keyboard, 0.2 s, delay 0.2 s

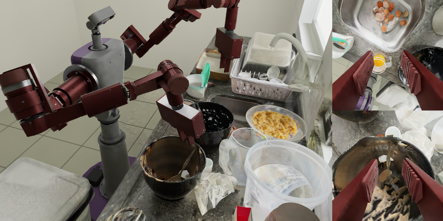R 73 605 706, 24 96 13, 67 -6 -74, 31. L 265 521 1109, 0 100 -1, 26 0 -97, 36. Camera 975, 0 56 83, 100 0 0

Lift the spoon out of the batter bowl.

R> a1 f2 s2 x1
